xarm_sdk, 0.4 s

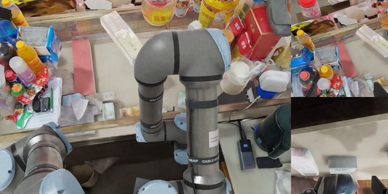R 454 -290 50, 83 8 -55, -9 100 0, 76. L 379 290 675, 48 -3 -88, -1 -100 2, 87. Camera -52 -211 1303, 39 7 -92, 19 -98 0
right.set_servo_cartesian([453.5, -290.1, 49.8, 179.6, 56.9, -175.3])
right.set_gripper_position(734)
left.set_servo_cartesian([379.4, 290.3, 674.6, 178.5, -28.9, 0.1])
left.set_gripper_position(845)

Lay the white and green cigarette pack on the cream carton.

right.set_servo_cartesian([456.7, -295.1, 50.7, 179.6, 57.0, -175.2])
right.set_gripper_position(740)
